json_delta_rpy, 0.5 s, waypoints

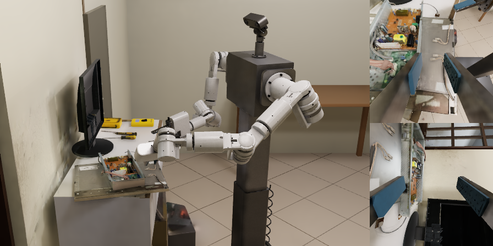R 497 21 119, 93 36 -11, 10 4 99, 76. L 563 192 101, 1 -74 -68, -100 -2 0, 31. Base. Camera 927 1742 849, -29 -89 -34, -95 31 0

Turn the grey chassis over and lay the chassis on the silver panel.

{"right": {"position": {"x": -0.1, "y": 0.0, "z": -0.2}, "grip": 0.80}, "left": {"position": {"x": 0.0, "y": 0.1, "z": -0.2}}, "base": {"forward": 23.9, "left": 0.7, "turn_left": 0.0}}
